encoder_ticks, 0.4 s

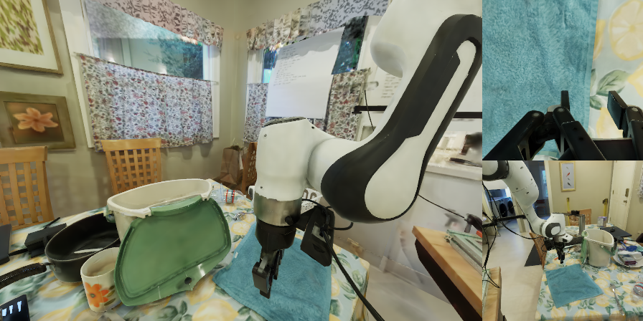R joints -1 34 13 -122 -17 154 33, 541 141 86, -2 1 -100, 10 100 1, 40. Camera 495 430 436, 39 -88 -27, -91 -41 4
2041,2437,2200,663,1859,3802,2418,40

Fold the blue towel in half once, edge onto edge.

2069,2501,2169,710,1837,3831,2438,40
